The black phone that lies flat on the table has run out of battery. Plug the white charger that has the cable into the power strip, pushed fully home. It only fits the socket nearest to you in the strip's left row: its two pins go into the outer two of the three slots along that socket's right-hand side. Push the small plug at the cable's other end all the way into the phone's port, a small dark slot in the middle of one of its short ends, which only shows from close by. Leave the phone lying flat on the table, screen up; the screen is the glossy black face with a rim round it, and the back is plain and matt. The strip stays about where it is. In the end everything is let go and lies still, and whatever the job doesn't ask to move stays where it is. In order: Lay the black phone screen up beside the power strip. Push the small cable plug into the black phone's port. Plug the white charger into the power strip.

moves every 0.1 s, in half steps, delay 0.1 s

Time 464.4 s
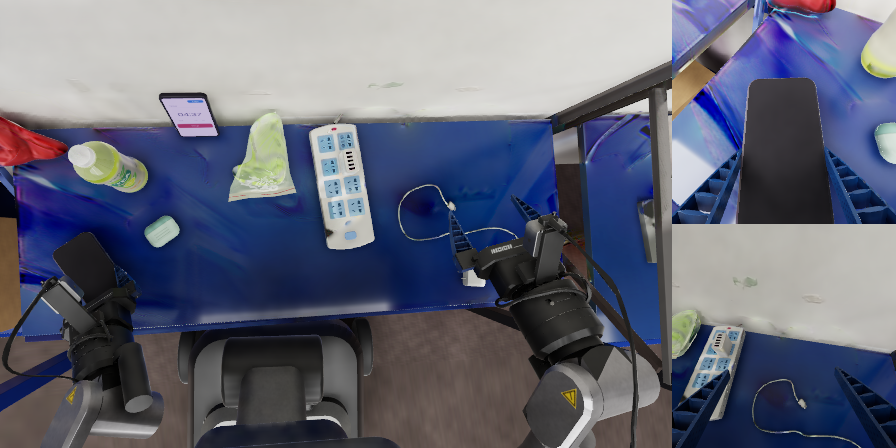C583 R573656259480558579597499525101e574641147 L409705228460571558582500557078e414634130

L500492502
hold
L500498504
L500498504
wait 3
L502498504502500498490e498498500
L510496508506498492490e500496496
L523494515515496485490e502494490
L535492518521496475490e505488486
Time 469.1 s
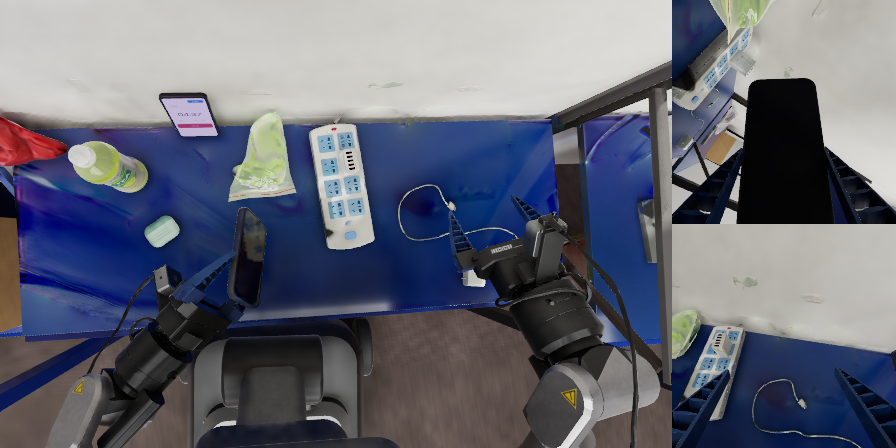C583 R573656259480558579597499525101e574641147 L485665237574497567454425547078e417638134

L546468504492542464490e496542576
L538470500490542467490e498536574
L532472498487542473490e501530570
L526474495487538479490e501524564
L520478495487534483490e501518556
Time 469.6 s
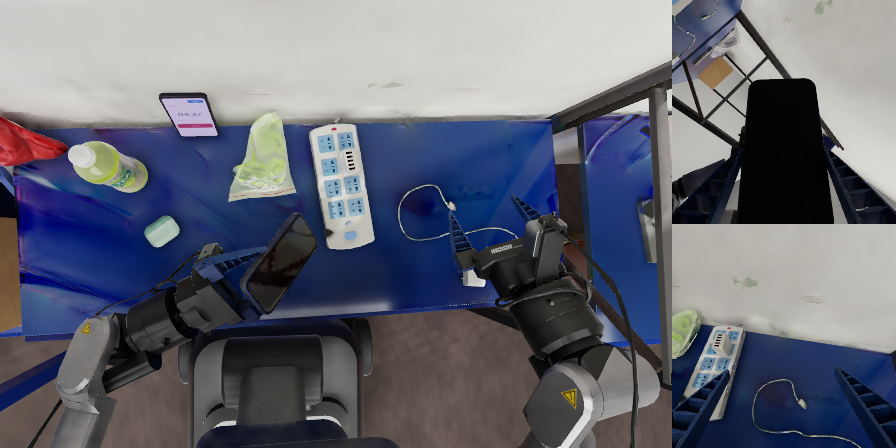C583 R573656259480558579597499525101e574641147 L495658235591479537458445572078e417646151

L514484495489528487490e502514548
L508488498492520492490e502510536
L504492500496512496490e501506522
L500496504e502502510
L498498504
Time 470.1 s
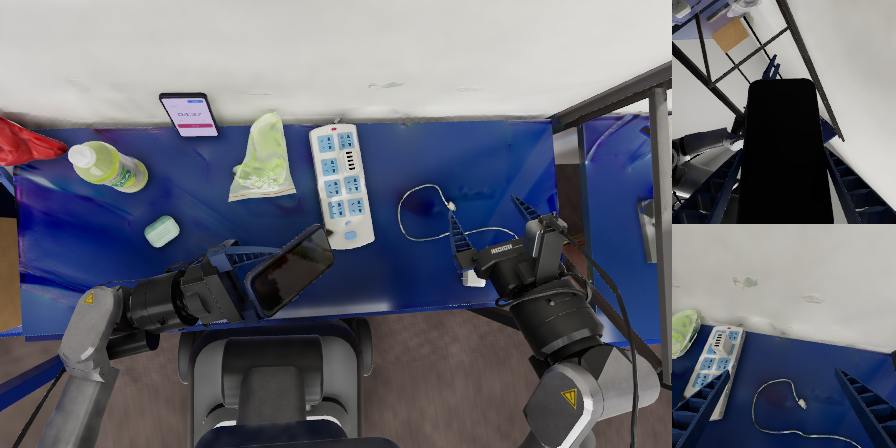C583 R573656259480558579597499525101e574641147 L497655233594475523467453582078e417649159

hold
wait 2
R492500502500496500500e502500502
R472496509502486496500e510500510
R441492515504470494500e519500521
R413490518508456490500e527498531
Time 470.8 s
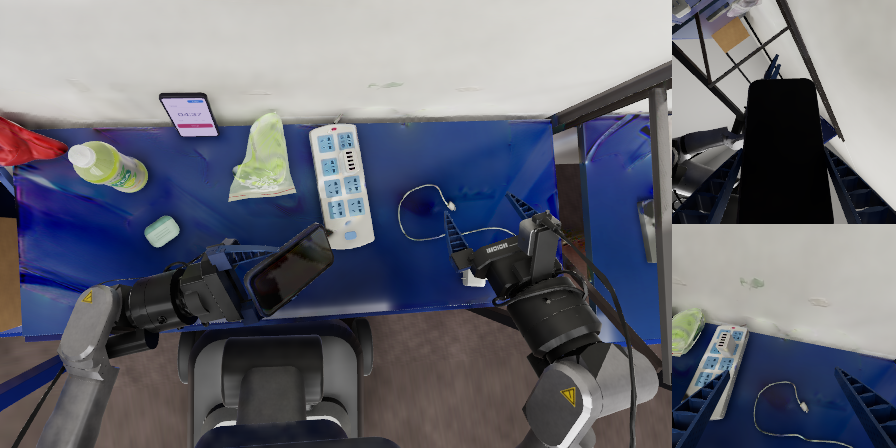C583 R567655260473557577593497536101e576641149 L497655234594475523467453582078e417649160

R397488515511446488500e534496538
R382486506513436487500e540494548
R376486496515430485500e543490554
R373488482517426483500e543486558
R379492466519424483500e543480560
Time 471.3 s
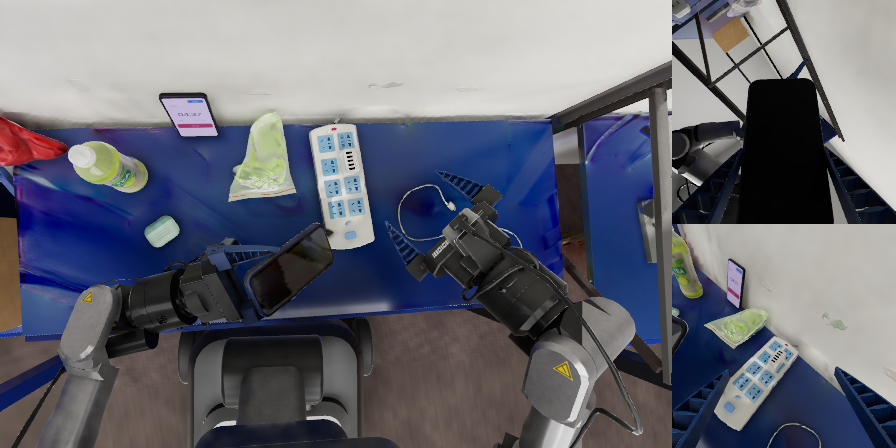C583 R537652261440555558557478579101e585639160 L497655234594475523467453582078e417649160

R390494455519426485500e543476560
R407500445519428485500e541472558
R423502440519432487500e537470558
R441506439515438489500e534468552
R457508442512444491500e530468547
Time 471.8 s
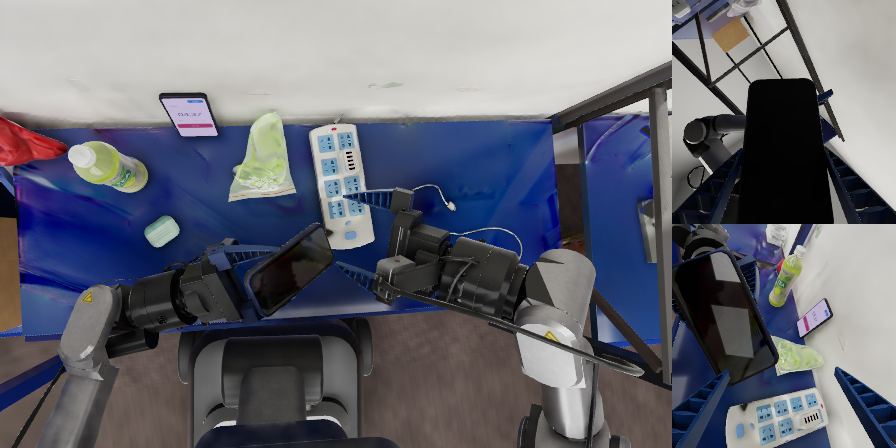C583 R514651246420556522496459591101e595632174 L497655234594475523467453582078e417649160

R470506449512454493500e524470539
R480506459508464494500e519474531
R487506469506474496500e513480525
R495504482504484498500e507488514
R498502492500494498500e504496506
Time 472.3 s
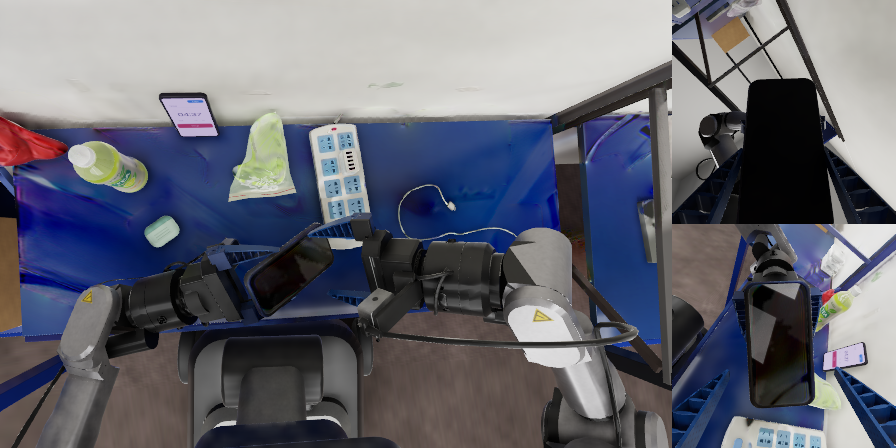C583 R509652237419558502468453582101e600627181 L497655234594475523467453582078e417649160

hold
hold
hold
hold
R494506502500500502500
R488510503
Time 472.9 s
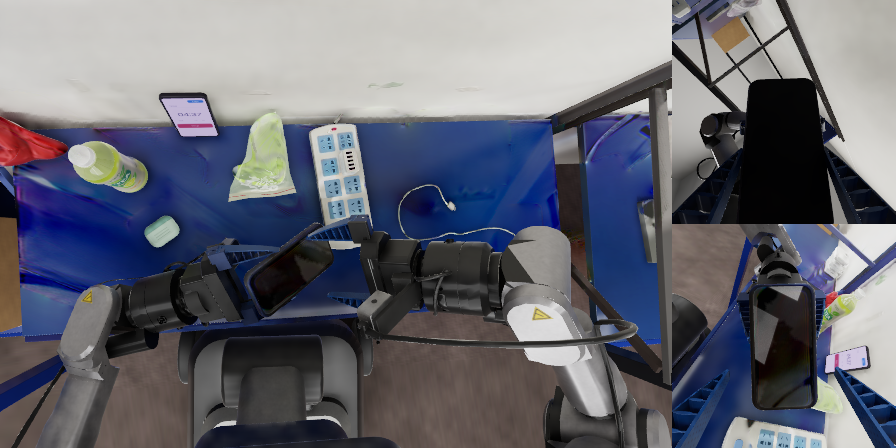C583 R508653237419559501467453582101e600627182 L497655234594475523467453582078e417649160

R482514505500498504500e501496512
R478516505e501496514
R482516501 Le484496507
R480514501 Le482496507
R478514501 L502502496
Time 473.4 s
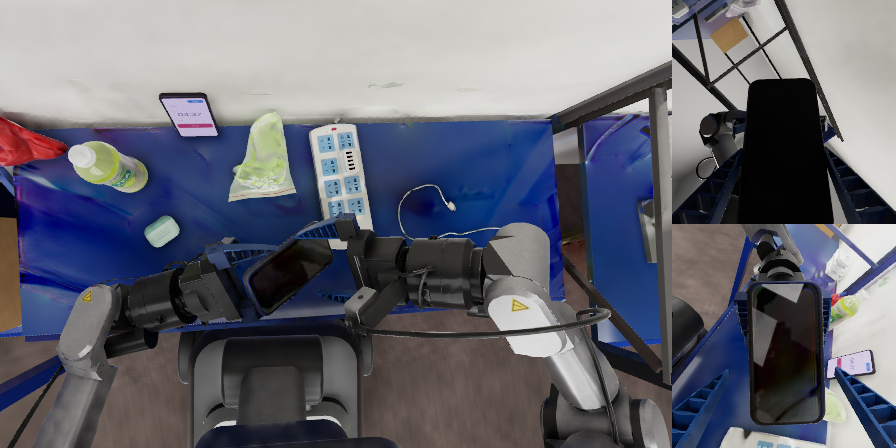C583 R504657237418558501467453582101e599627184 L497655234594475524467453582078e416649160

R484508501
R488506501
R488506501
R492504500498500502460
R496500502498500502460
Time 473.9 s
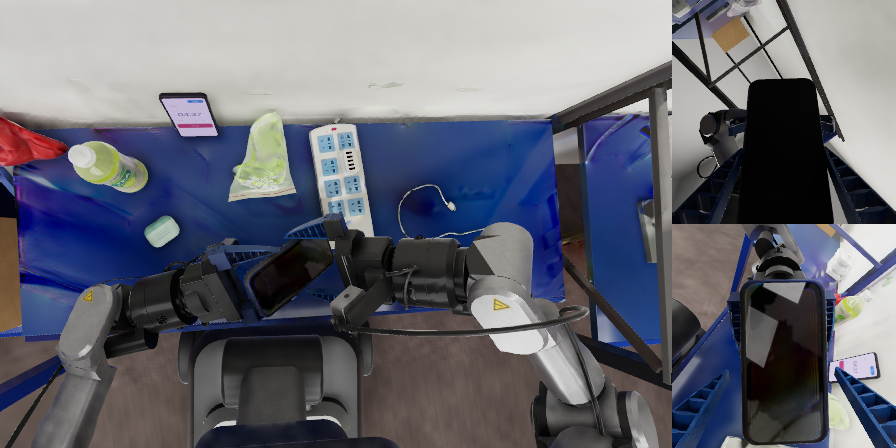C583 R501659237418557500467453582088e597629185 L497655234594475523467453582078e415648160

R498500502500500502460e506494504
R498500500500500500460e506492502
R500498500500500500460
R500498498500500500460
L500500500500500500518
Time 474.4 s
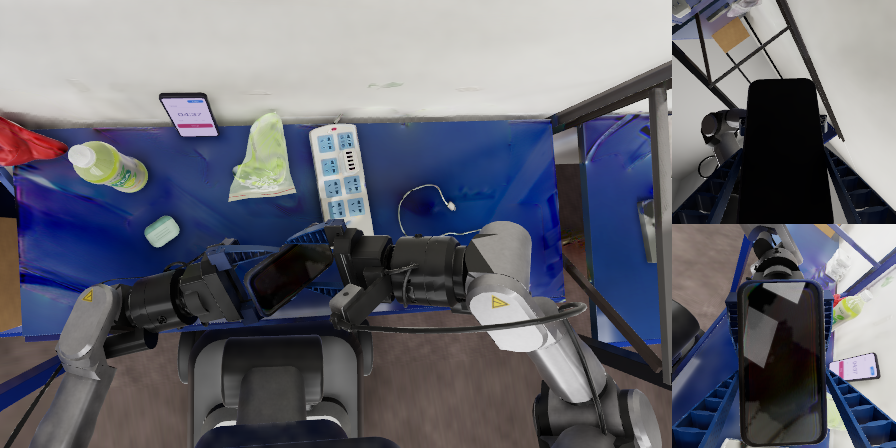C583 R500659238418557500468453582078e597628185 L497655234594475523467453582078e415648160

L500500500500500500518
L500500500500500500515
hold
hold
hold
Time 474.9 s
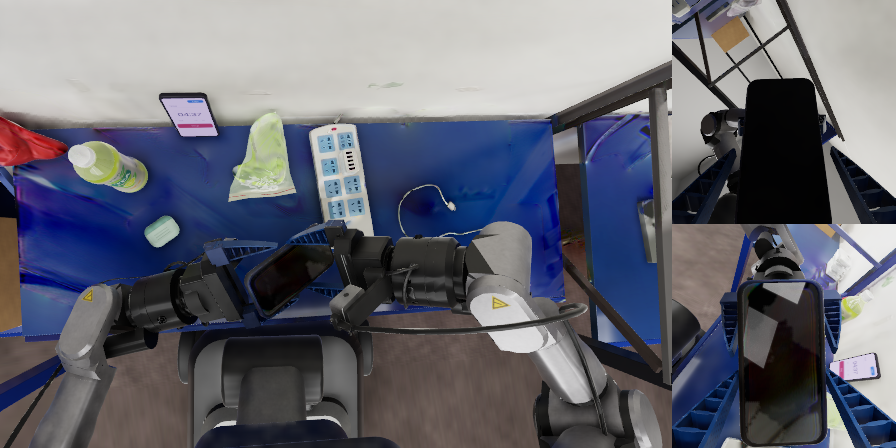C583 R501659237418557500467453582078e598628185 L497655234594475523467453582094e415648160

hold
R508500502 L490504498
R516498503 L482506495
R522498503 L478508495
R522500503 L480506495
R520500503 L482506497e482492499
R518500503 L482506497e482492501
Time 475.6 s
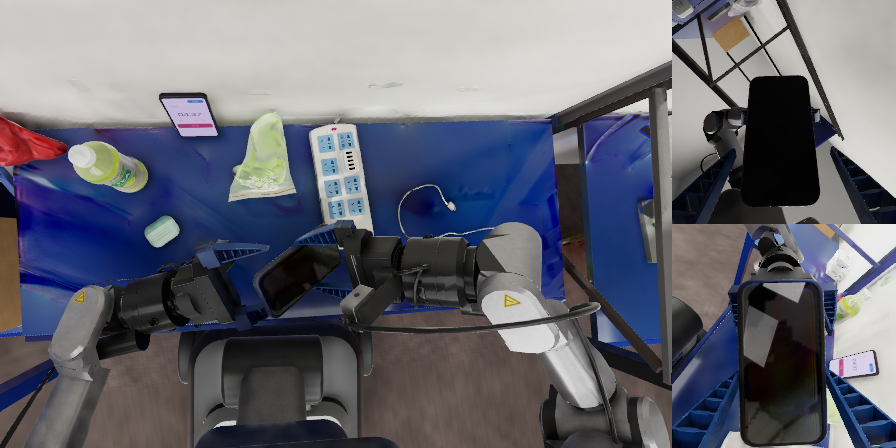C583 R504658237418557500468453582078e599627183 L493656233594474524467453582094e413648160

R516500503 L486508495
R514500503 L490504496
R514500505 L492502498
R512500503 L492502498
R512500503 L492504498
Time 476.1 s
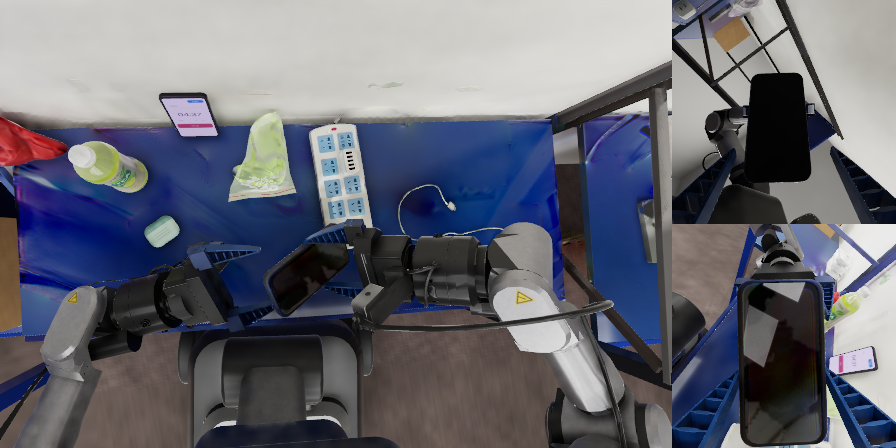C583 R507658238418557500468453582078e601625182 L491657232594475523467453582094e411647160

R510500502 L492504498
R510500502e510486500 L492504498
R510500502e510486500 L492504498e484494503
R510502502 L492502498e484492503
R510500502 L496504498
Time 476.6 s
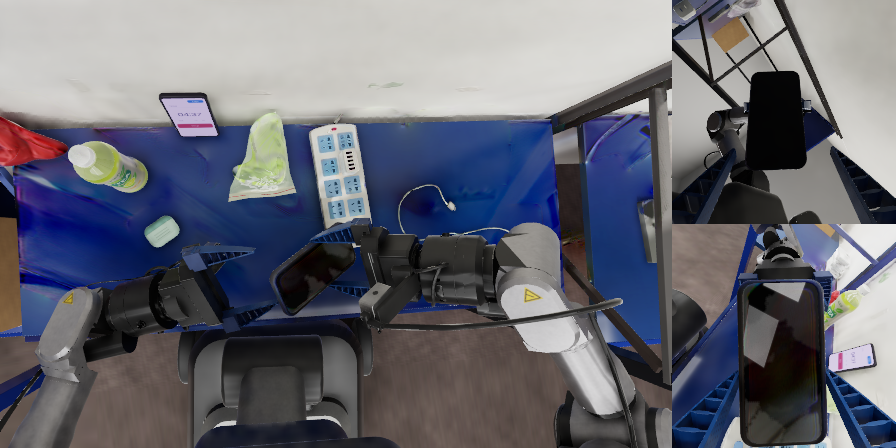C583 R509658238418557500468453582078e602624182 L489657232594475524467453582094e409646160

R510500500 L496502498
R510500502 L494502498
R510500502 L494502498
R510500502 L494504498
R510500502 L494502498
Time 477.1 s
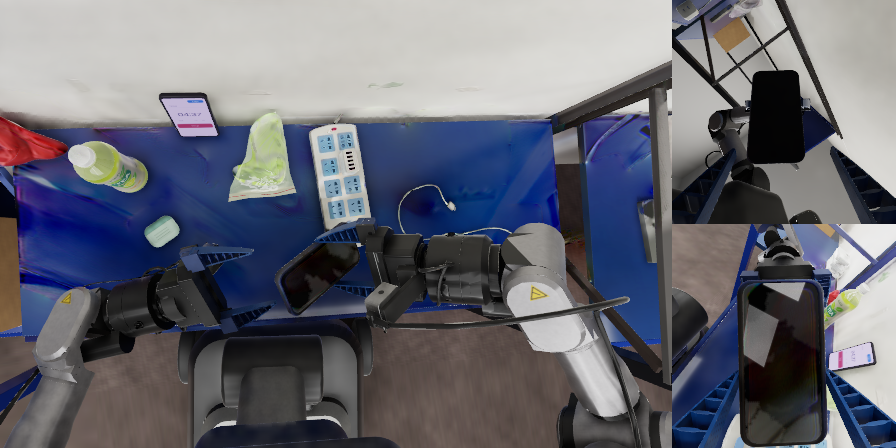C583 R511658238418557500468453582078e603623181 L488658231594475523467453582094e408645161

R508500502 L494502500
R506500502 L496502500e488494503
Le490496504
hold
hold
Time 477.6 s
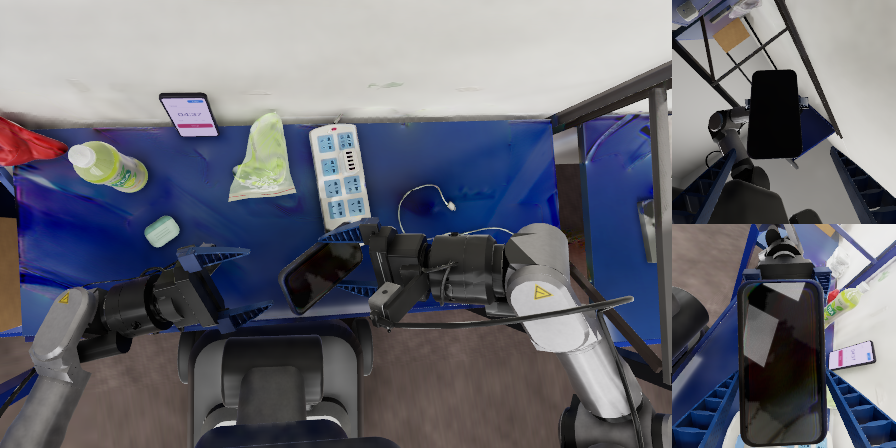C583 R512658238418557500468453582078e603623181 L487658231594475523467453582094e407645161

hold
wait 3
R502508498498502498490e500502500
R508534494490506492490e498504496
R519566487483512481490e496506494
R527594477475518473490e497508488
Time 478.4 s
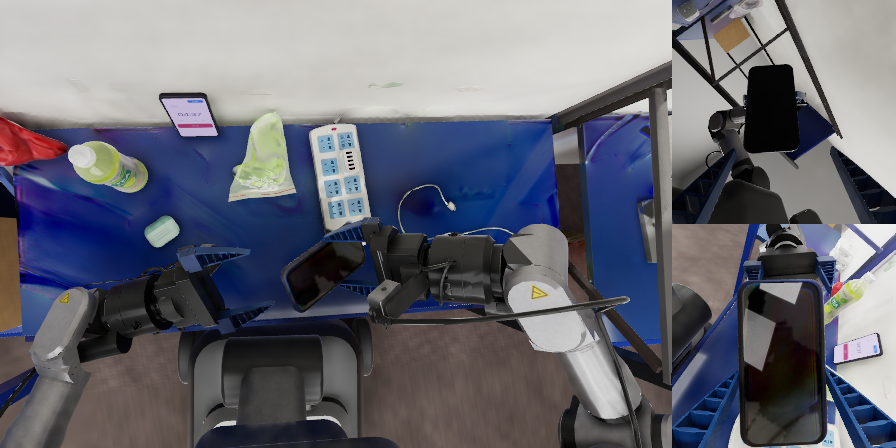C583 R515665238422563501469460586078e603623180 L487658231594475523467453582094e407645161

R536608470471524469490e497508484
R542614462472528465490e495510482
R548614458474530463490e495510480
R550606454478528463490e495510480
R550596454480528465490e495508480
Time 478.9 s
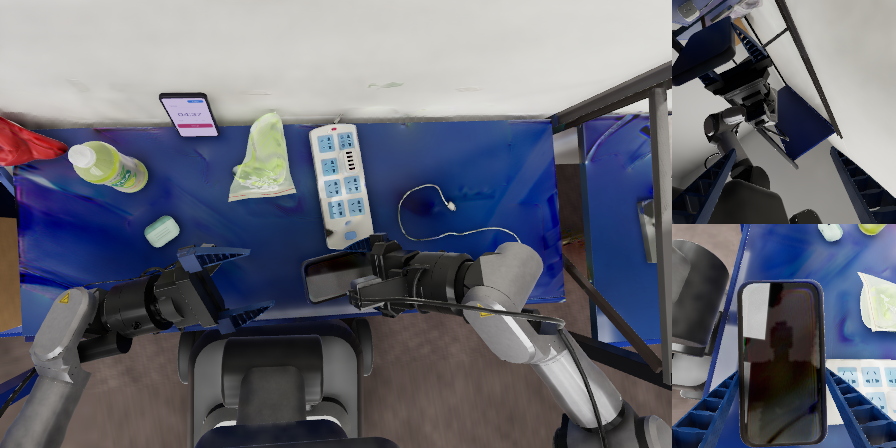C583 R528693230448585501486490599078e602625176 L487658231594475523467453582094e407645161

R544580458485526471490e495508482
R536562466491522476490e495506482
R527544471493518482490e497504486
R511522481496510492490e498502492
R502508492e498502496
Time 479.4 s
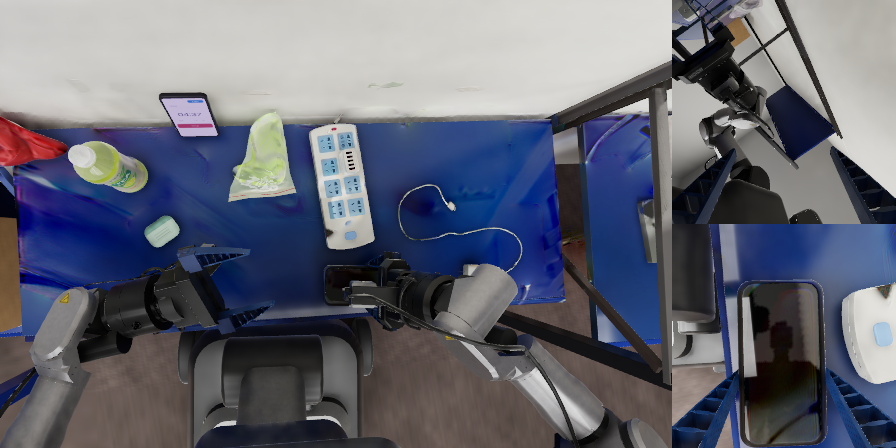C583 R537708222466594501504500600078e601626172 L487658231594475523467453582094e407645161

hold
hold
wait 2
R498504500
R498508500
R500516500
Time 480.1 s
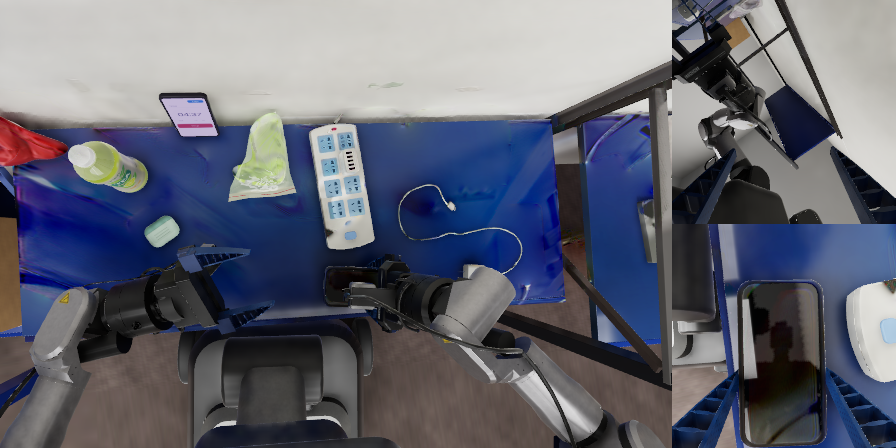C583 R537708222466594502505500600078e600627171 L487658231594475523467453582094e407645161

R500520500
R500520498
R498520500
R498518500
R498514500
